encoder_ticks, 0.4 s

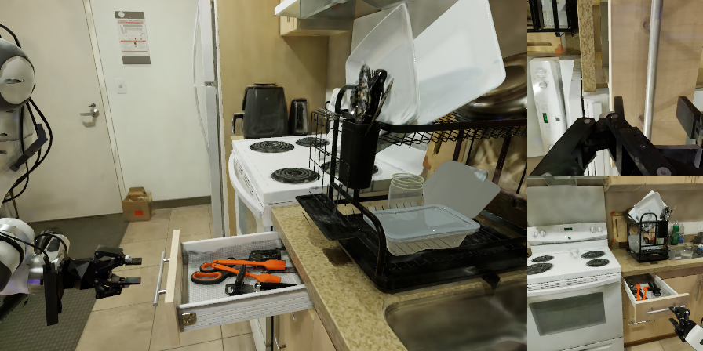R joints 25 45 24 -134 -103 84 84, 452 165 -66, 80 -57 -17, -14 10 -99, 54. Camera 189 -483 411, 71 61 -34, 65 -76 -1
2331,2559,2324,524,879,3008,3009,54

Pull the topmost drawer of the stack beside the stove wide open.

2324,2539,2327,512,897,3017,3008,54
